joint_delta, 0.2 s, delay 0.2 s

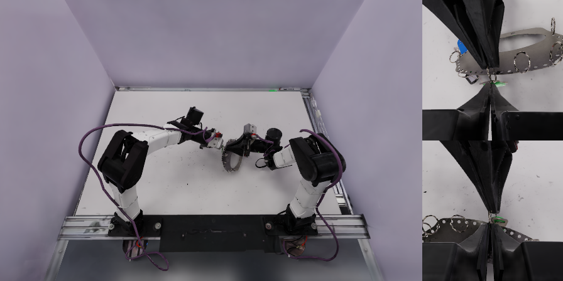R joints 13 108 32 67 -68 -7, 311 -72 97, 15 99 -6, 99 -16 -2, 2. L joints -33 109 71 -13 53 69, 318 -34 100, -12 -87 -48, -88 32 -35, 3. Camera -110 11 854, 52 -1 -86, -1 -100 0

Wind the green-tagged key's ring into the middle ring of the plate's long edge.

R501496495501504498498 L502497501490501502497
